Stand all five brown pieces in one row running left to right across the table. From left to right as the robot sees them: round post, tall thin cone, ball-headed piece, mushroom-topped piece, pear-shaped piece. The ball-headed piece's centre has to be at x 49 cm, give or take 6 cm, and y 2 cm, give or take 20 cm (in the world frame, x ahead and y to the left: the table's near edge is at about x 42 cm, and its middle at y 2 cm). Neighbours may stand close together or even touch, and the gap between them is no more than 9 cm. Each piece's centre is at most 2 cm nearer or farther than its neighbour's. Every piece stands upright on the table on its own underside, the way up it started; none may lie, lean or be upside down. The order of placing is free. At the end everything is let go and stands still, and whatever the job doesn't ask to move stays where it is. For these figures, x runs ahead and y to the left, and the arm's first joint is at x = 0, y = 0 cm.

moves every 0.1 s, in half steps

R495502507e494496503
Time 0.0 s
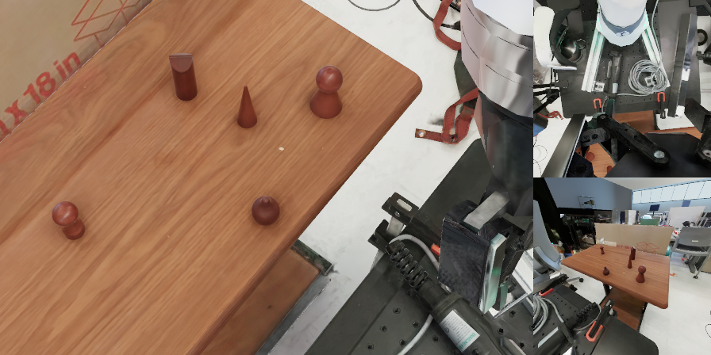C565 R543617294519596480431499428087e623546232

R478510526501500504500e478484514
R455522557501500506500e453466531
R431538594502498510500e422448553
R414556631502498512500e388434579
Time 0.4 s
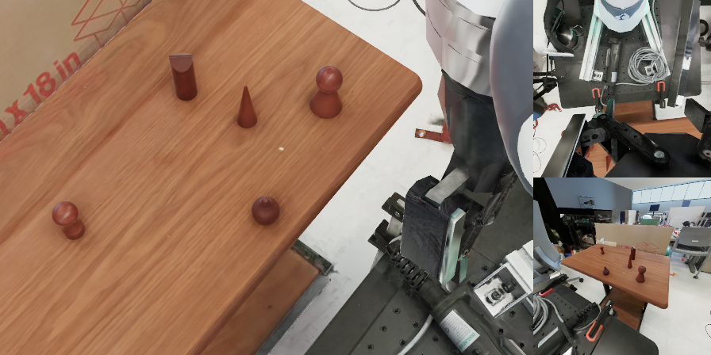C565 R536621301514598483431497428087e618543236

R403576664504498511500e361426606
R402598690504498511500e339430633
R408622710506496509500e327444657
R420644720507496507500e322464676
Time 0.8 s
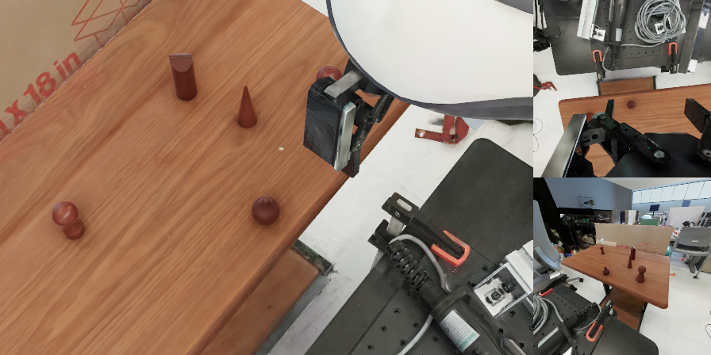C565 R522635327505599488431494428087e599534251

R448608662505496503500e368482637
R460620660506496501500e377502642
R470628662511494504500e385520643
R480644672515494505500e388534648
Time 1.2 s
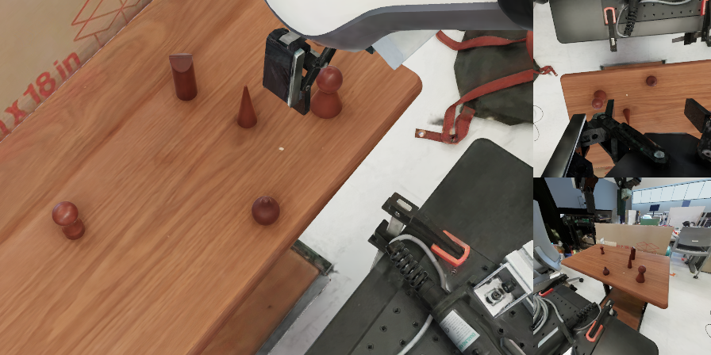C565 R516654350501600492432495427087e581534271

R497656665515494503500e395548651
R508650645512494500500e409556640
R508626614510494498500e429554616
R504586581506494499500e454542581
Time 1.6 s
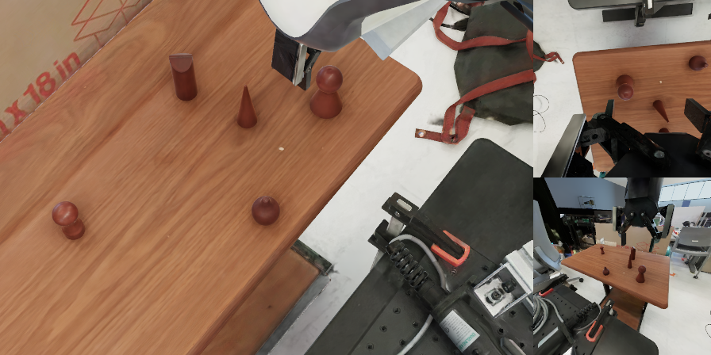C565 R518676369500600498432499426087e569540289

R497542549504494499500e474526545
R493512528504494499500
R493494518504494501500
R496490511
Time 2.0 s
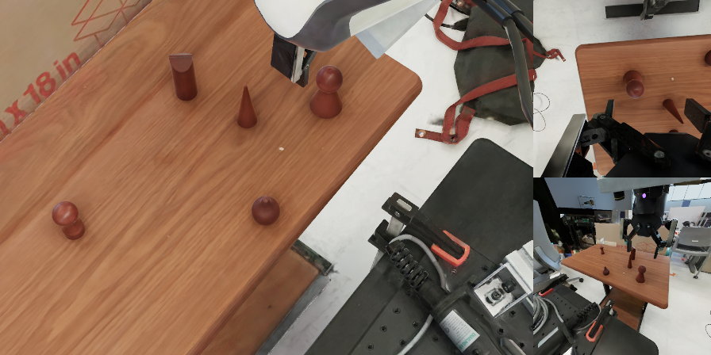C565 R517681373500600499433499426087e566543294

R497492509
R499492506
R501494504
R500494502
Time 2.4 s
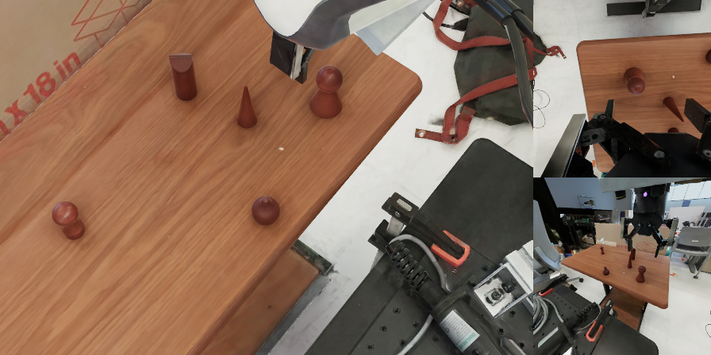C565 R517680374500600500434500425087e566543294

R502496500
R502496500
R502496500
R502496500
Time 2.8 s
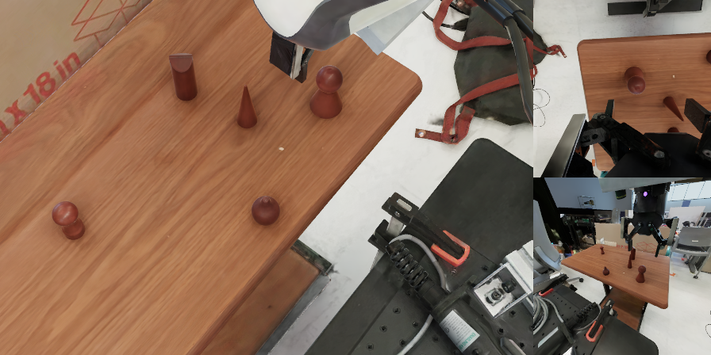C565 R517680374500600500435500424087e566543294

R504498499
R504498497
R504500497
R501500496
R501500496
R501500496
R501500496
R501500496
R502500498
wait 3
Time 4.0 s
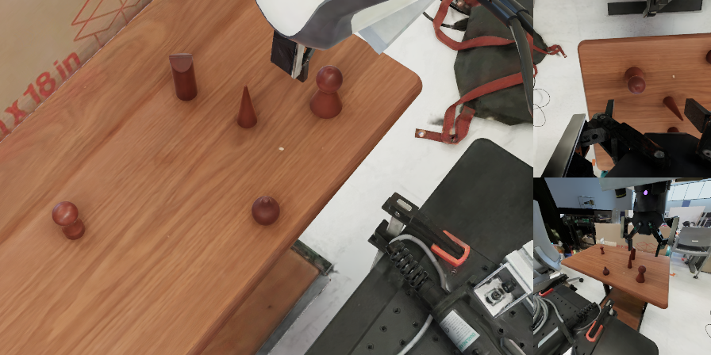C565 R517679374500600500435500424087e566542294

R509524504500502500468
R518548509500502500468
R518578509500500500472
R514600508500500500482
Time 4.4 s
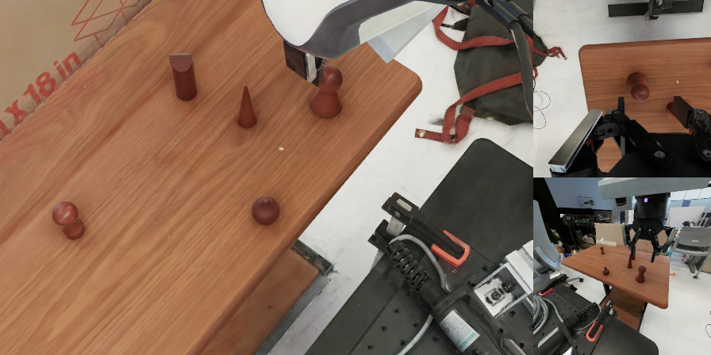C565 R519682373500600500434500425064e566543295

R505602507500500500492
R497578509
R492548512
R488524514
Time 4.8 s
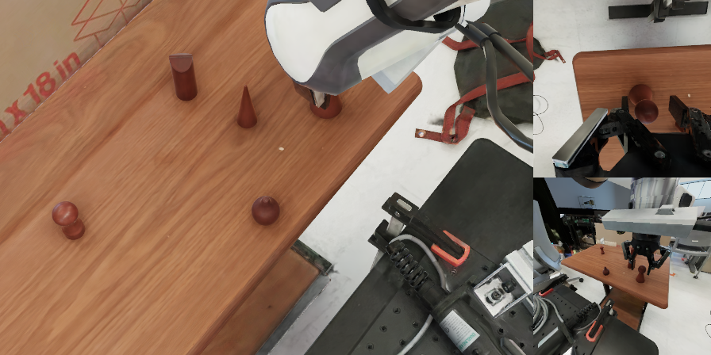C565 R521694372501600499435500424056e562547301

R487512517
R487508517
R488510514
R490510512
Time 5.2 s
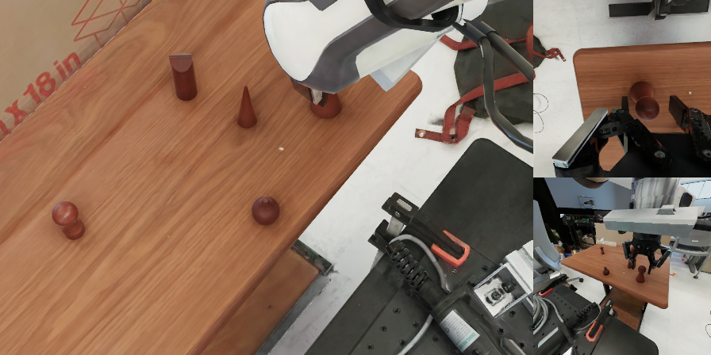C565 R521694373501600500435501424056e562547301

R494512509
R495510505498502502460
R496508503498500500460
R498502500500500500460
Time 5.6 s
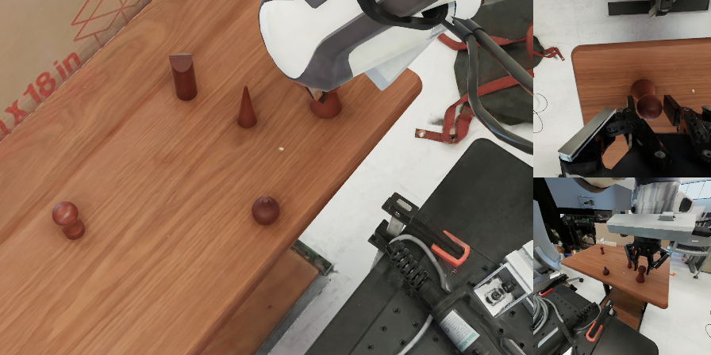C565 R520696374500600500434500424038e561549303

R500498500500500500460
R497478494500500500467
R494462491500500500469
R476454470500500500469
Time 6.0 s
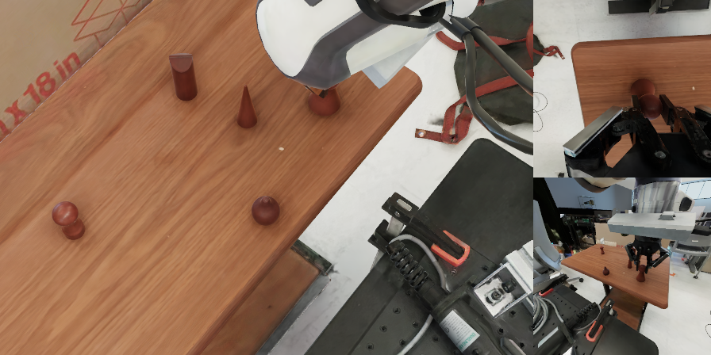C565 R519695375500600501435500424031e561549302

R460448446500500500469
R453448429
R446458414
R447468408497504496490
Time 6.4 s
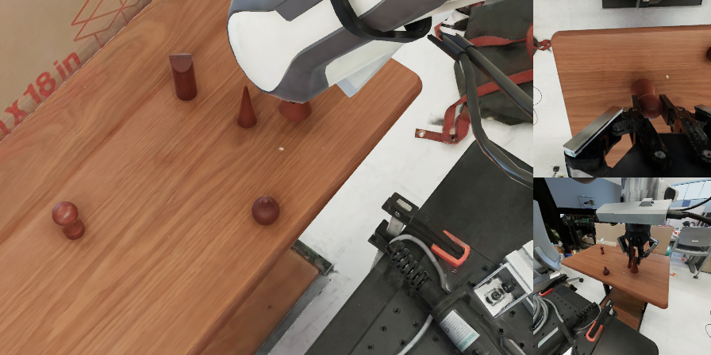C565 R509690369498600501436499423031e560546298

R450476405497504494490
R473480428497504494490
R475482431499504494490
R471484430499504494490
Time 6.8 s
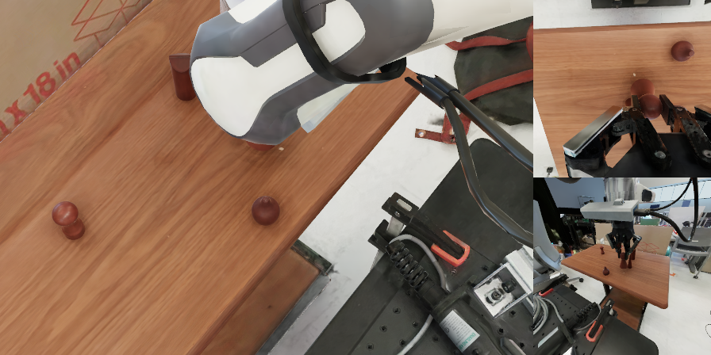C565 R501689360497600500436498424031e558545295

R463484421499504494490
R474484436501502494490
R472484434501502494490
R470486432501502494490
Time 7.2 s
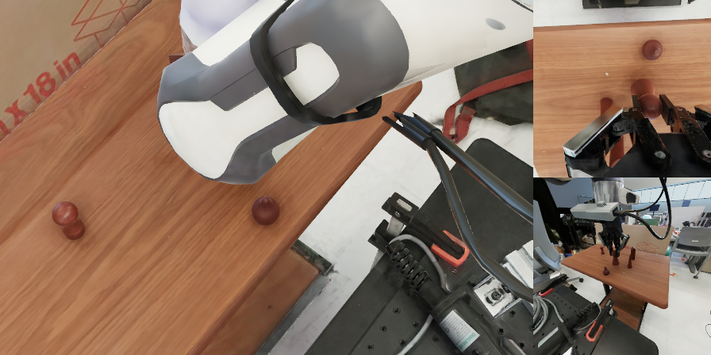C565 R492689351497600499435497424031e556545292

R467488429501502494490
R477488441501502492490
R483496448503502491490
R488504457503502491490
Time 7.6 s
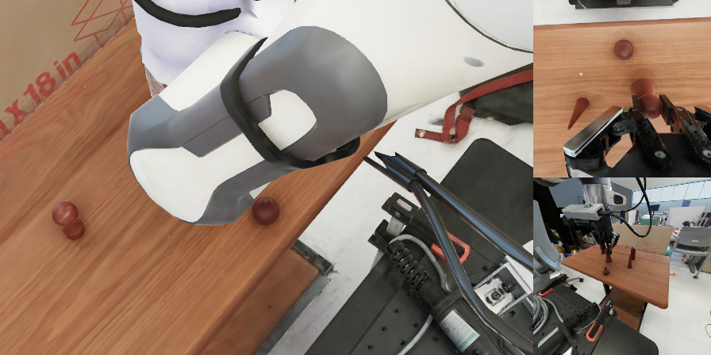C565 R485689343497600499435497424031e554545290

R491508463503502493490
R494512467501502494490
R500510476503502493490
R504514487503502493490
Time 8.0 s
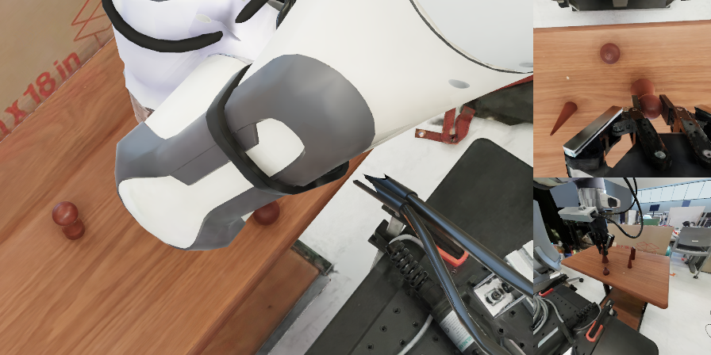C565 R483691338498600498435497424031e552546289

R505516495503502495490
R506514499503502495490
R506514501504502497490
R504516501506502497490
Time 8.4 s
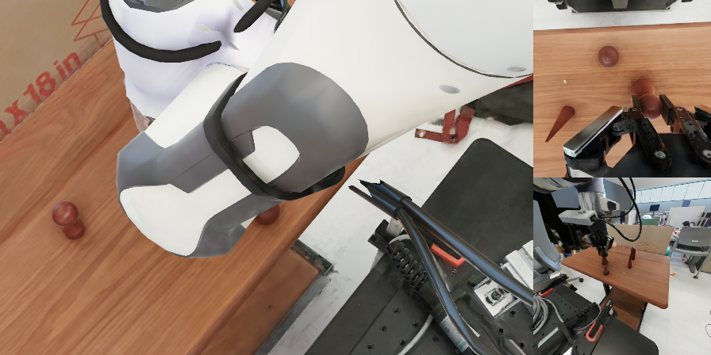C565 R483693337498600498435497424031e551547290

R504516501506502497490
R504518501504502497490
R504512501503502495490
R504508501503502495490
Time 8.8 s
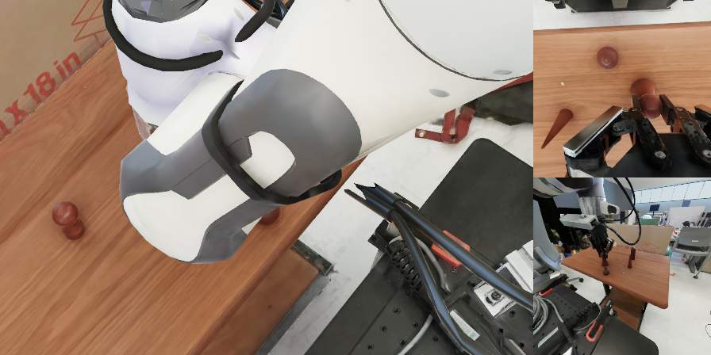C565 R483695337499600498435497424031e550548291

R503502504506502497490
R505500503506502497490
R504500501506502497490
R506500501
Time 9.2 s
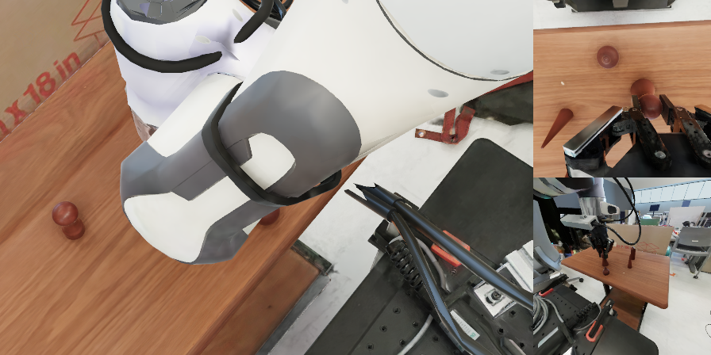C565 R483696338499600498435498424031e550548291

R504500501
R504500499
R504500499
R504500499
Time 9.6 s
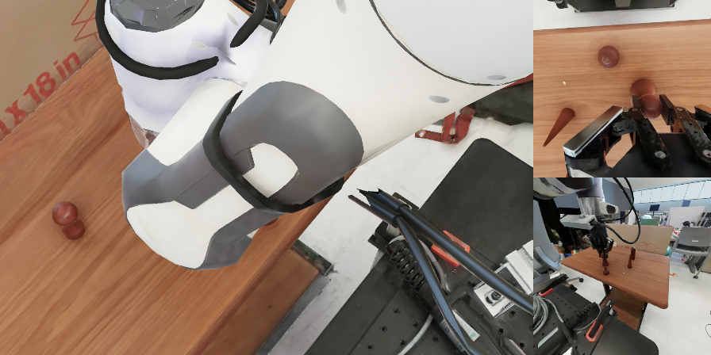C565 R483696338500600500434500425031e550548290

R504500499
R504500499
hold
hold
hold
R504500497
R504500497
R504500497
R504500497
R504500497
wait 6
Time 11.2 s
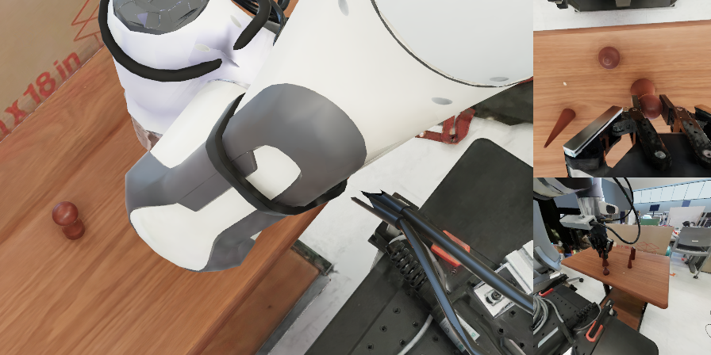C565 R483696338500600501434500425031e550548290

hold
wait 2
R500498500498500498525
R498498500498500498525
R498498500498500498525
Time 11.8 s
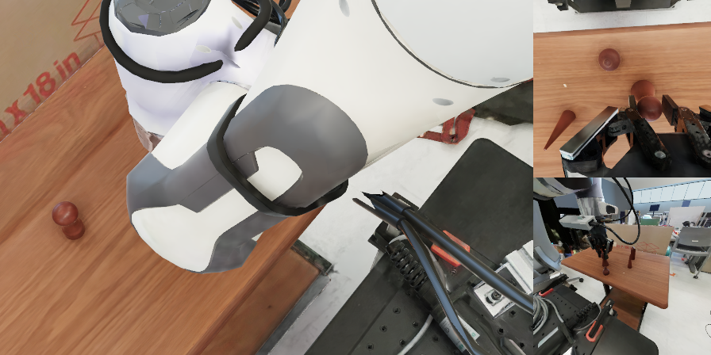C565 R484696337500600500434500425043e550548290

R494496503500500500517
R493474505500500500508
R491452506
R514434508
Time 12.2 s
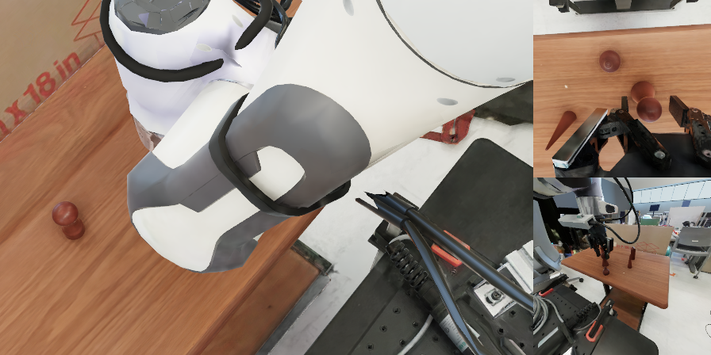C565 R484694337500600500434500425056e551547289

R534420508
R570432508
R601450506
R600468504
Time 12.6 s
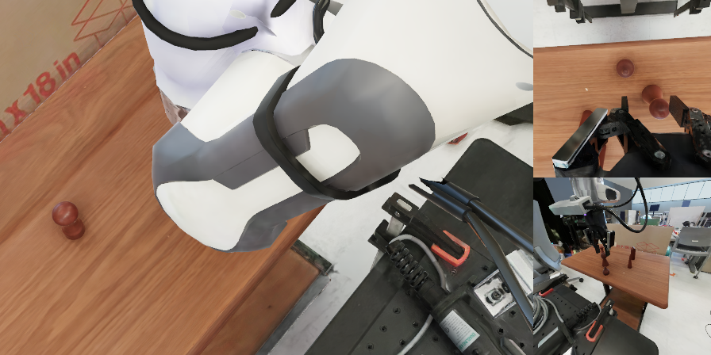C565 R493687339501600500434501425056e558542286

R586480501
R547484500
R516486501501498506500
R496486503501498506500
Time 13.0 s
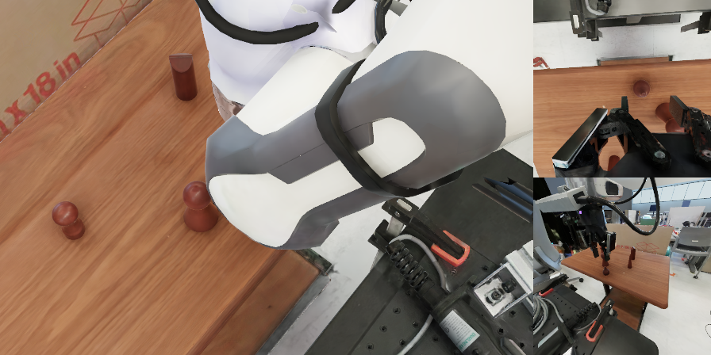C565 R503686338503600499434501425056e563539283

R491488506501498506500
R489488506501498506500
R489490506501498506500
R489490506501500506500
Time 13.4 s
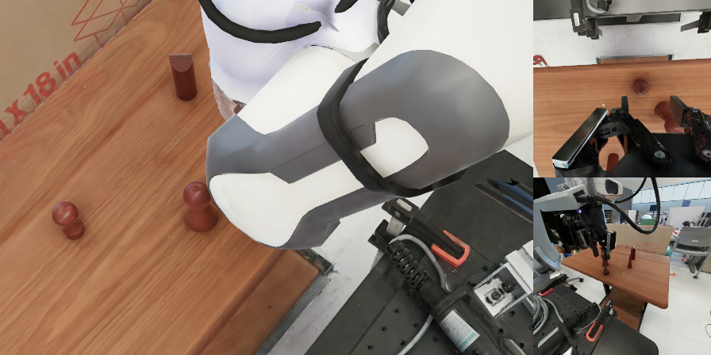C565 R503686338502600500435501424056e564539283

R492492503
R496496503
hold
hold
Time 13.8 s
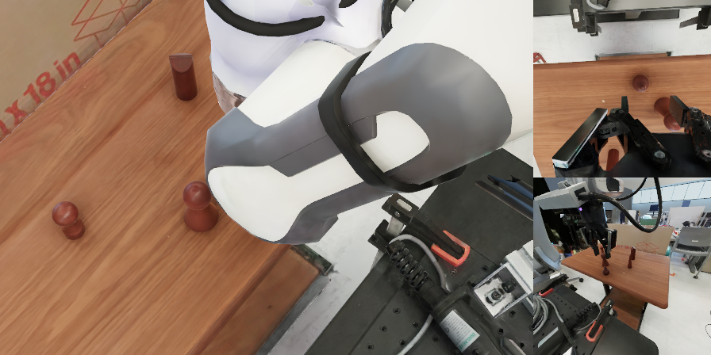C565 R502684339500600500434500425056e564539283

hold
hold
hold
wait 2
R498518502
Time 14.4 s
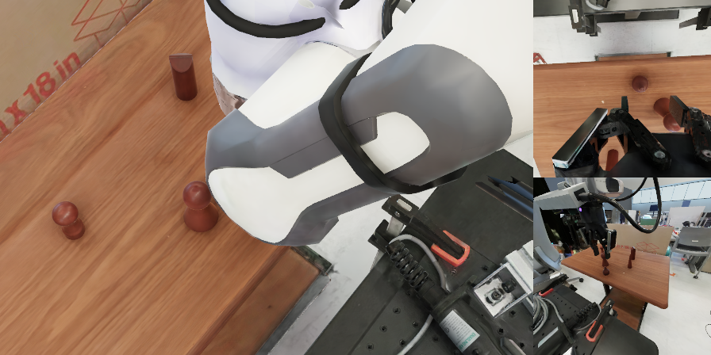C565 R502685339500600500434500425056e564539283

R498536502
R498566502
R498592502
R496594503
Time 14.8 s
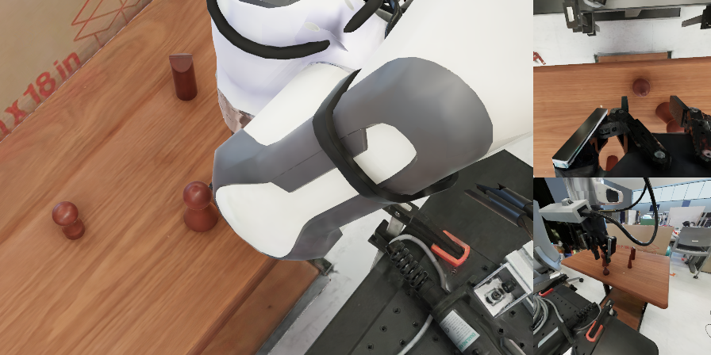C565 R502691338499600500434500425056e561541286

R498600502
R498600502
R495574507
R494550509
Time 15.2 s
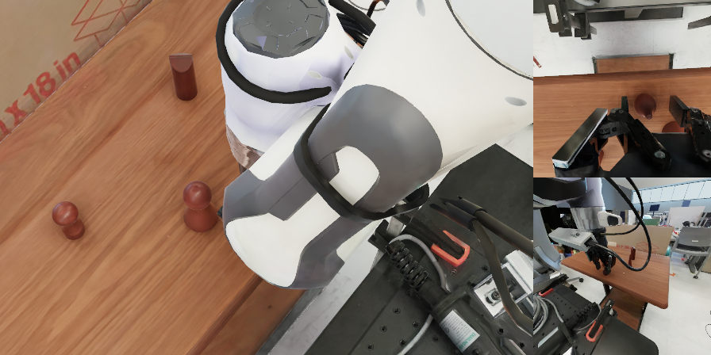C565 R503703337499600500434500425056e554546292

R490526512
R490514514
R490510512
R492510512
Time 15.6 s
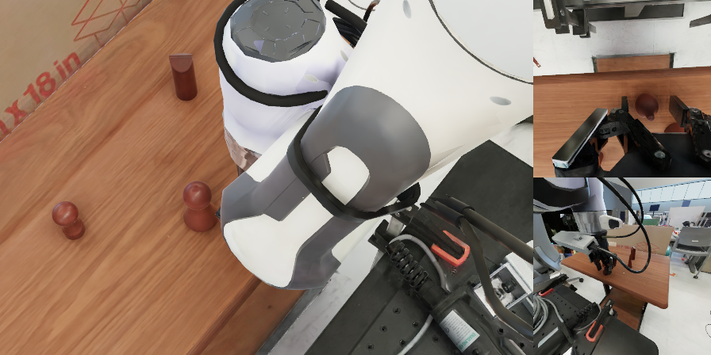C565 R503704337499600500434500425056e553547293

R496510509
R499510504
R500508502500500498460
R502504502500500498460
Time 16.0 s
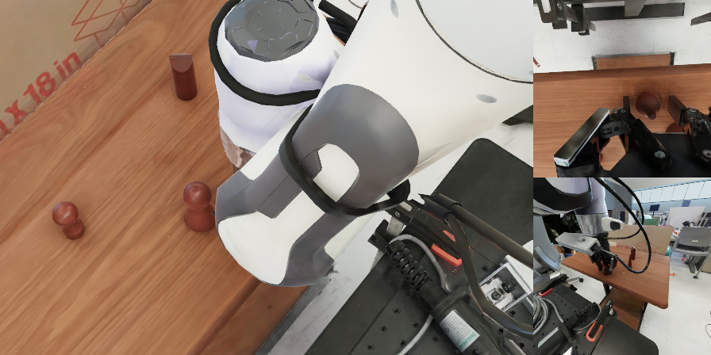C565 R502705338500600500434500425048e552548294

R502500502500500498460
R502498502500500500460
R504482501500498500467
R505466503500498500468
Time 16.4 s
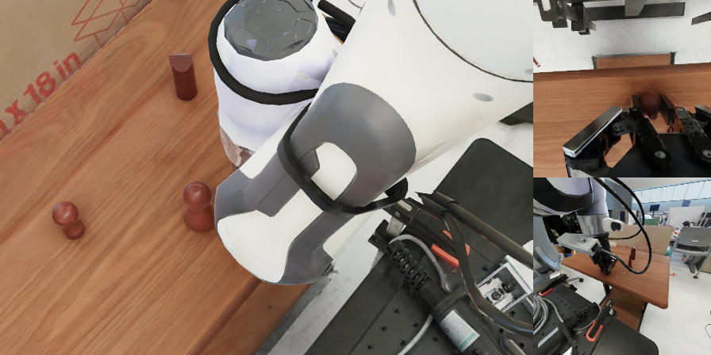C565 R502706339500600500434500425032e551549294

R511454528500494500468
R521442551500490498468
R523448551500488498490
R528458564500486498490
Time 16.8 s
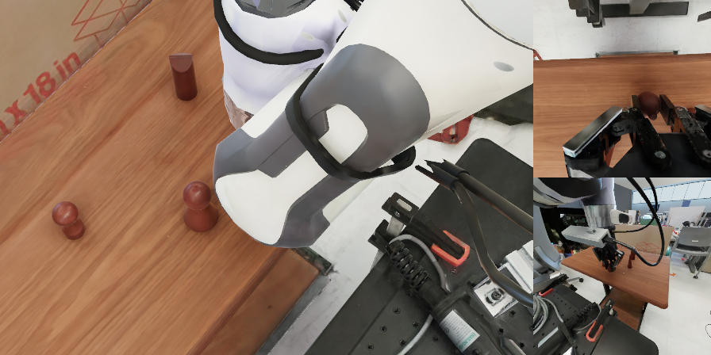C565 R503700346500600500436500423032e555547295

R531472570500484498490
R529480570500484498490
R530490576498484500490
R526498579498482500490
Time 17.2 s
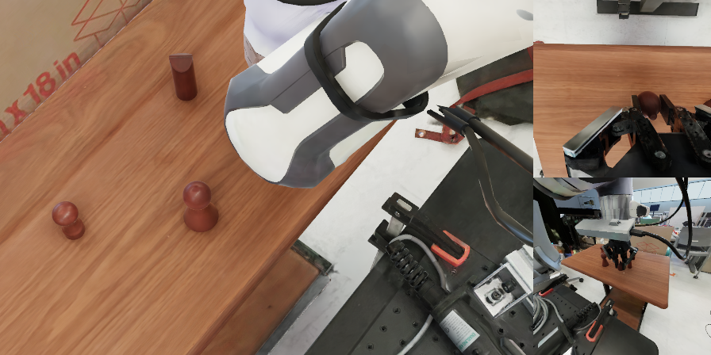C565 R507697356500600501440500420032e558547297

R522506575498484498490
R511508549498488498490
R505516538498488498490
R501522528498488500490
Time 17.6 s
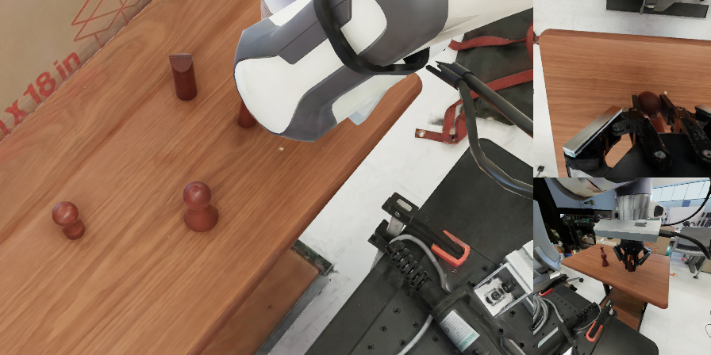C565 R511698367500600501445501417032e558549302

R503522528498490500490
R503520526498492500490
R499520516498494500490
R496520509498494500490
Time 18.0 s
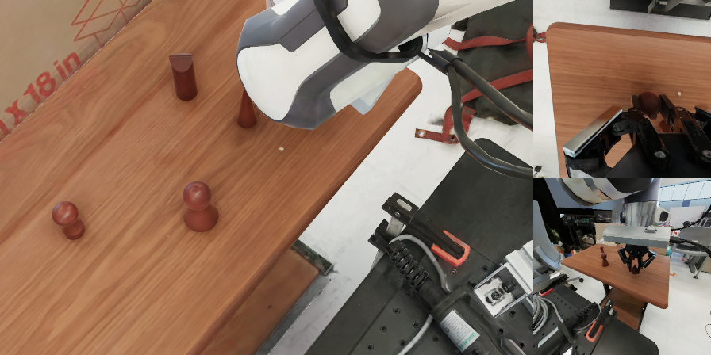C565 R512701370500600501446501416032e557552305

R494516501
R494516499
R494518499
R494518499
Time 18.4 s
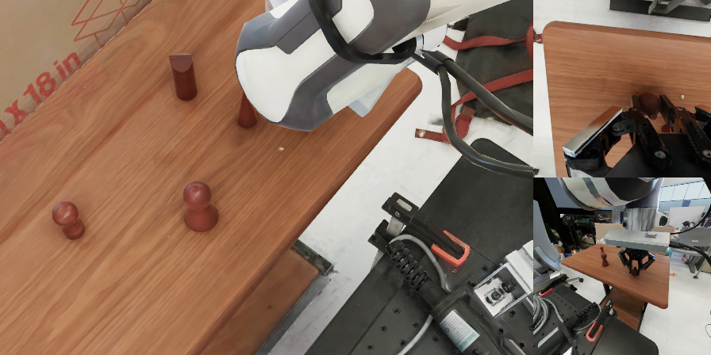C565 R512704370501600500447500415032e557553306

R492518499
R492514501
R490508502
R490504502
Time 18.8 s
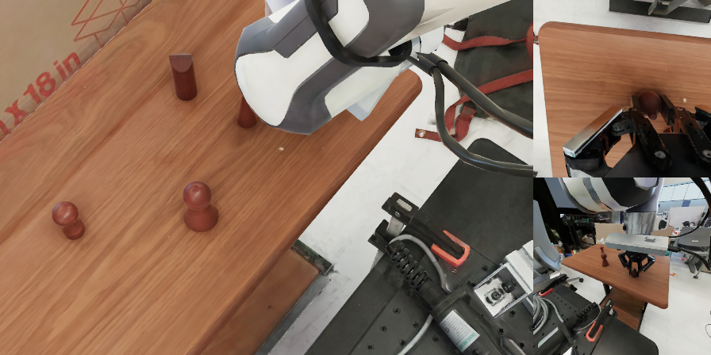C565 R513705370502600499447500415032e556554307

R490502502
R490502502
R492502501
R494502499
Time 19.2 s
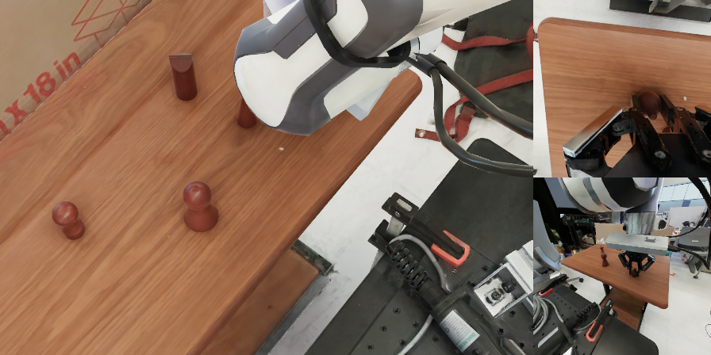C565 R512706370501600500448500415032e556555307

R496502499
hold
hold
hold
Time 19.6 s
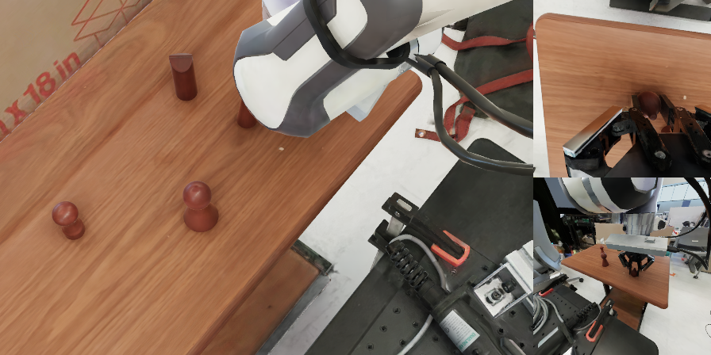C565 R511706370500600500449500414032e556555308

hold
hold
hold
R500498498500500500525
R500498498500500500525
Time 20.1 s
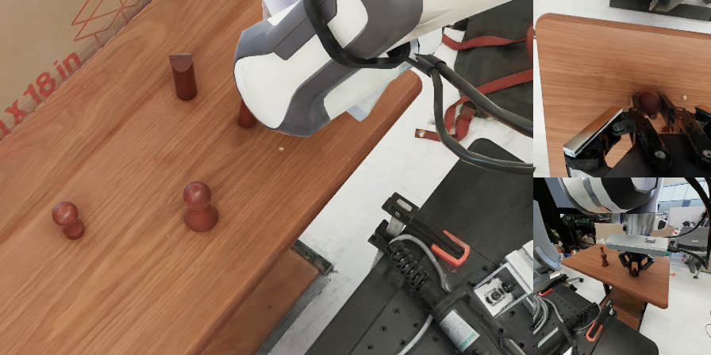C565 R511706370500600500449500414035e556555308

R500498498500500500525
R500498498500500500517
R500482498500500500507
R500466500
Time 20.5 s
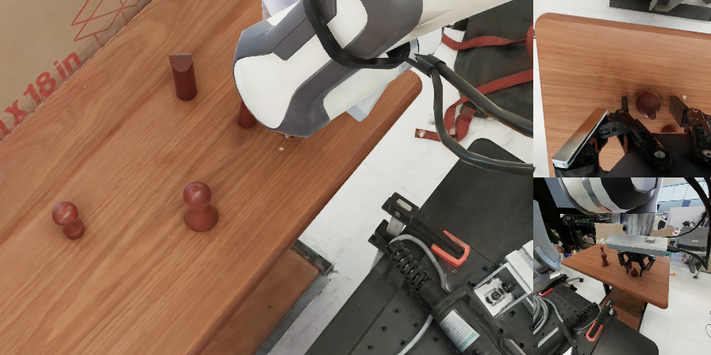C565 R511706370500600500449500414056e556554307

R498426498500506500500
R497392496500510500500
R480372489498518498490
R464366482496524499490
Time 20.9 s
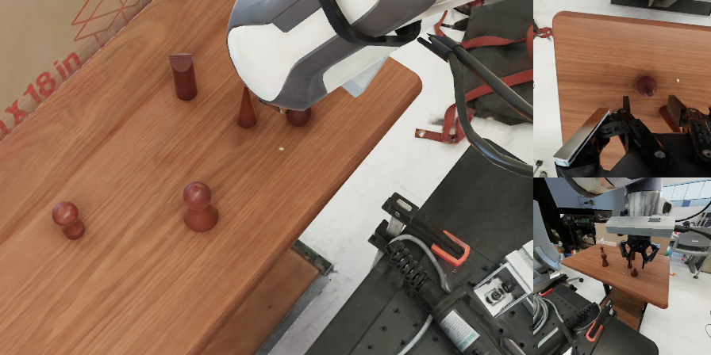C565 R509694373499600502446501416049e559550303

R439398474496526499493
R420434474495526497500
R427476477495522497500
R442506482495518497500
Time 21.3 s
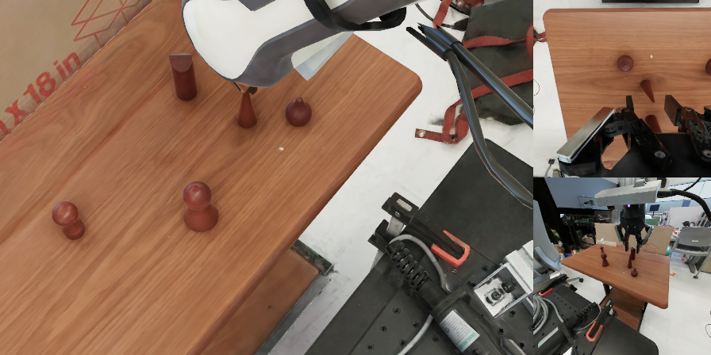C565 R500683370498600502439501421046e560546297

R466514492495512497500
R484514499495510497500
R492508501495508497500
R492504501495506497500
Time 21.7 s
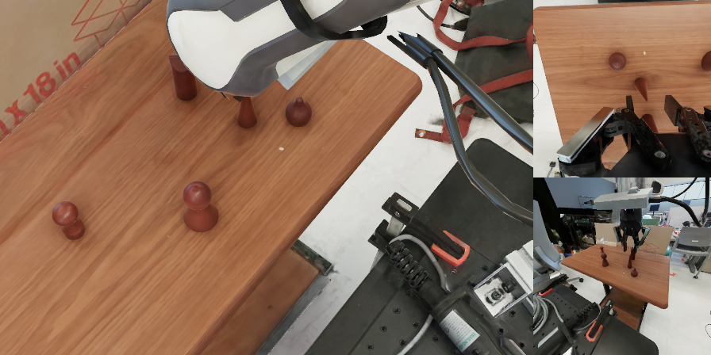C565 R497685369499600502436500423046e558547298

R494500501495506497500
R494500501495506497500
R494500501498504498500
R496500499
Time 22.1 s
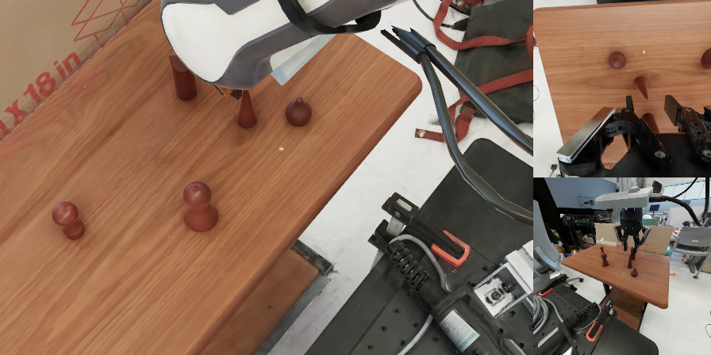C565 R496685369500600501435500424046e557548298

R497502496
hold
hold
hold
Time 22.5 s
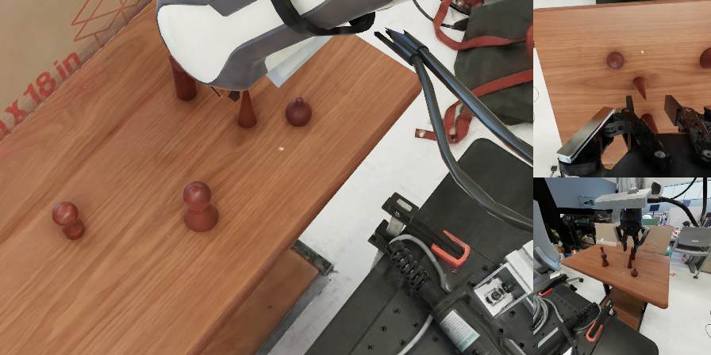C565 R496685369500600500435500424046e556548298

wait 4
R500528502
R501558506
R503586504
R499604506
